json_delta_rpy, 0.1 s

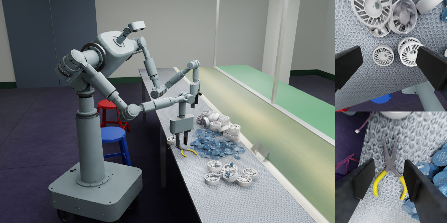R 501 -58 38, 0 0 -100, 61 79 0, 48. L 448 421 135, -1 2 -100, 2 -100 -2, 88. Camera 999 -1675 866, -32 88 -34, 94 34 0

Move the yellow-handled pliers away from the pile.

{"right": {"position": {"x": -0.3, "y": 1.1, "z": -1.5}, "grip": 0.53}}
